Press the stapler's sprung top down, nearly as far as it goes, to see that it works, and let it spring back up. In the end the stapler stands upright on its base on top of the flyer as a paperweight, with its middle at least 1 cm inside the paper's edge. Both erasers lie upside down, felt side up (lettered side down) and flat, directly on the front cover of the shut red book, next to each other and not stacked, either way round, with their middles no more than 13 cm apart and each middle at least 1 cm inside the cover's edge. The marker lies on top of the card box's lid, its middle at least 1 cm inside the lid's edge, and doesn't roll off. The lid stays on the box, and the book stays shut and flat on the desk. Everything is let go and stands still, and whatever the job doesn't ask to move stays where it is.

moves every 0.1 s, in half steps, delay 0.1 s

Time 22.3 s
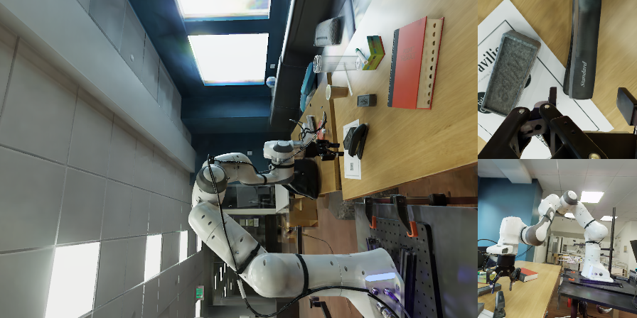C683 R780604118500600500449500586066e721463186

R497506497
R499504496
R503504497
R503502497
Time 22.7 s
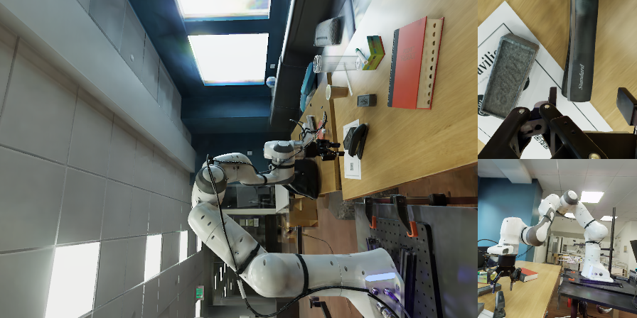C683 R779604118500600500450500586066e721463186

R504502499
R503502497
R503502497
R501502498
R503508497502500499460
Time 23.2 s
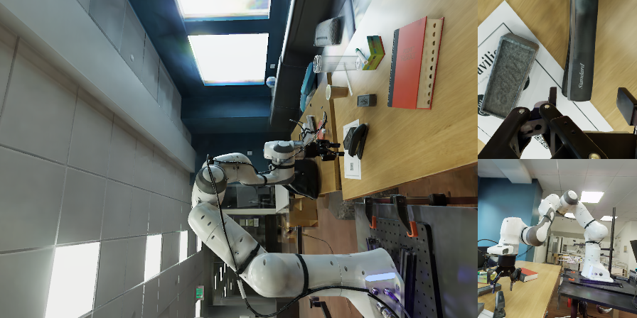C683 R779604119500600500450500586066e721463186

R503512497502500499460
R503518497502500499460
R505522496502500499460
R507526496500500500460
